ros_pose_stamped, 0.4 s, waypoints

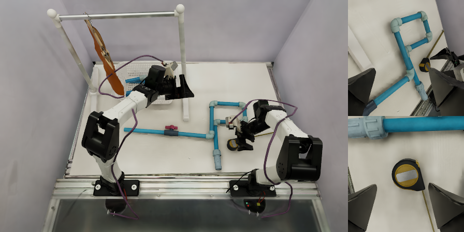R 206 -255 72, -6 56 -83, 99 -6 -11, 82. L 384 -1 199, 43 -76 -48, -37 -64 68, 84. Camera -164 49 967, 49 0 -87, 0 -100 0
right_pose: {position: {x: 0.2059, y: -0.2547, z: 0.0723}, orientation: {x: -0.707, y: -0.644, z: -0.173, w: 0.236}}
right_gripper: {position: 0.0824}
left_pose: {position: {x: 0.3844, y: -0.0013, z: 0.1990}, orientation: {x: 0.858, y: -0.074, z: 0.286, w: 0.419}}
left_gripper: {position: 0.0841}

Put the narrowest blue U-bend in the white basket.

right_pose: {position: {x: 0.2077, y: -0.2449, z: 0.0783}, orientation: {x: -0.604, y: -0.721, z: -0.212, w: 0.265}}
left_pose: {position: {x: 0.3847, y: -0.0078, z: 0.2017}, orientation: {x: 0.838, y: -0.093, z: 0.284, w: 0.456}}
left_gripper: {position: 0.0845}
